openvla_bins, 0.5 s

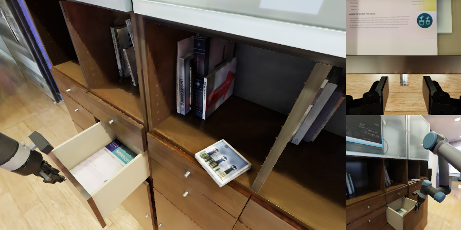R -406 210 654, 21 57 80, 77 41 -49, 36. Camera 430, 0 -77 -64

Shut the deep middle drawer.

143 116 142 138 133 123 108
